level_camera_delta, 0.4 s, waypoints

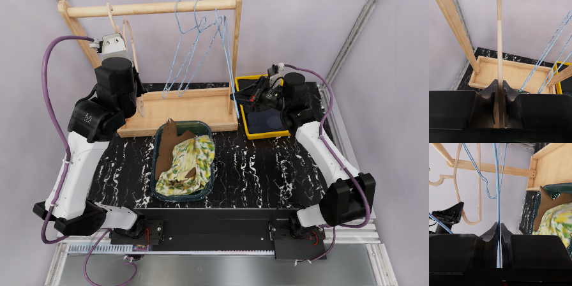R 58 592 527, -82 14 55, 24 96 12, 4. L -245 481 501, -21 23 95, 97 -5 23, 7. Camera 966, -1 86 50, 100 2 0

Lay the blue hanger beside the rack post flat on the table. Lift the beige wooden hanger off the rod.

R595574447522469449496 L507500401508532498493
